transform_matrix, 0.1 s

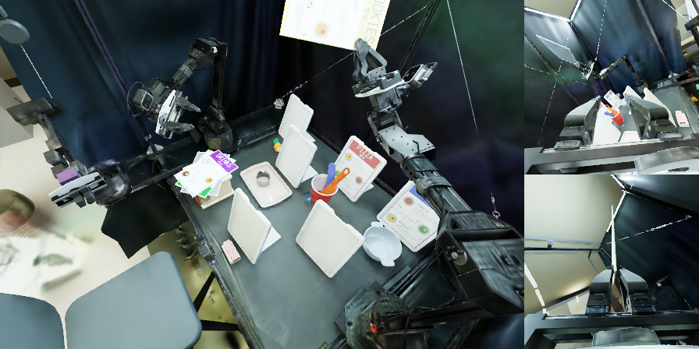R 166 -26 583, -5 66 75, 48 67 -56, 1. L -152 239 372, 38 -89 27, -73 -46 -50, 46. Camera -306 -332 772, 37 53 -77, 82 -58 0
right matrix: 0.877 0.479 -0.046 0.166 -0.333 0.673 0.660 -0.026 0.347 -0.564 0.749 0.583; gripper: 0.001
left matrix: -0.567 -0.733 0.376 -0.152 0.009 -0.462 -0.887 0.239 0.824 -0.499 0.269 0.372; gripper: 0.046

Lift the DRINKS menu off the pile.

right matrix: 0.876 0.480 -0.046 0.166 -0.334 0.673 0.660 -0.026 0.347 -0.563 0.750 0.583; gripper: 0.000
left matrix: -0.740 -0.642 0.200 -0.198 -0.004 -0.293 -0.956 0.255 0.673 -0.708 0.214 0.322
